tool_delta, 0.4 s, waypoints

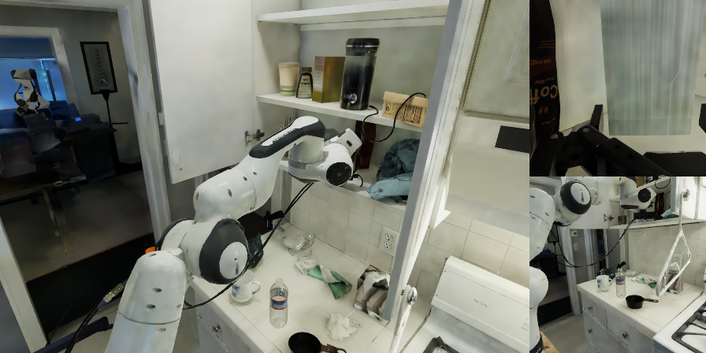R 230 304 1078, 10 -1 99, -99 -2 10, 88. Camera 895, 0 39 92, 100 0 0

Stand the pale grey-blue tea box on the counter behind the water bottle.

R502496510502501498501
